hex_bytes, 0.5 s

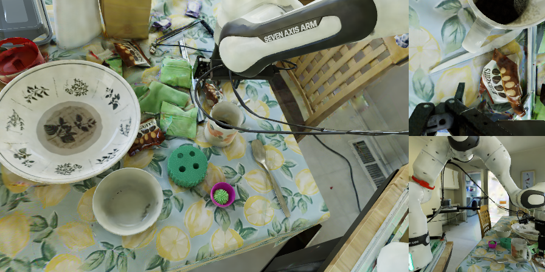R 148 653 494, 1 100 -1, -99 0 -12, 83. Camera 720, 15 88 46, 99 -17 0

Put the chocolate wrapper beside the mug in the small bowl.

8028037FD80080080000E
